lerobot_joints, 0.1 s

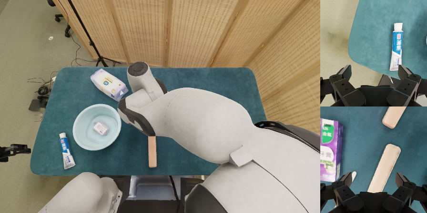R joints 35 13 1 -129 0 142 137, 441 65 133, 0 0 -100, -56 83 0, 83. L joints 52 -24 15 -158 9 135 -11, 152 586 204, 0 0 -100, 42 -91 0, 85. Camera 152 -23 857, 37 2 -93, 6 -100 0
{"right_j1.pos": 34.9, "right_j2.pos": 13.1, "right_j3.pos": 0.8, "right_j4.pos": -128.6, "right_j5.pos": -0.4, "right_j6.pos": 141.5, "right_j7.pos": 136.6, "right_grip.pos": 98, "left_j1.pos": 51.6, "left_j2.pos": -24.0, "left_j3.pos": 15.1, "left_j4.pos": -158.2, "left_j5.pos": 8.6, "left_j6.pos": 134.7, "left_j7.pos": -10.7, "left_grip.pos": 100}

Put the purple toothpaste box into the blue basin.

{"right_j1.pos": 32.9, "right_j2.pos": 12.0, "right_j3.pos": -0.7, "right_j4.pos": -130.4, "right_j5.pos": 0.1, "right_j6.pos": 142.2, "right_j7.pos": 135.3, "right_grip.pos": 98, "left_j1.pos": 51.6, "left_j2.pos": -24.0, "left_j3.pos": 15.1, "left_j4.pos": -158.2, "left_j5.pos": 8.6, "left_j6.pos": 134.7, "left_j7.pos": -10.7, "left_grip.pos": 100}
